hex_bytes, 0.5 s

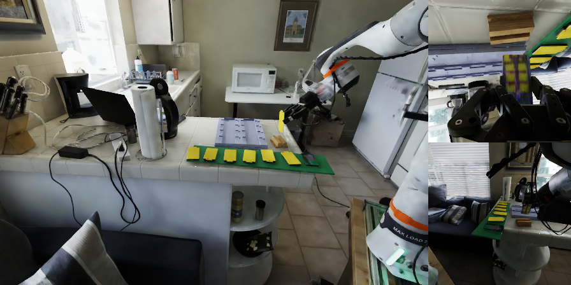R 317 340 902, -79 58 -19, 11 -17 -98, 48. Camera 460, 0 45 89, 100 -1 0

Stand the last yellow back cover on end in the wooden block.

88A83083C804805806E99
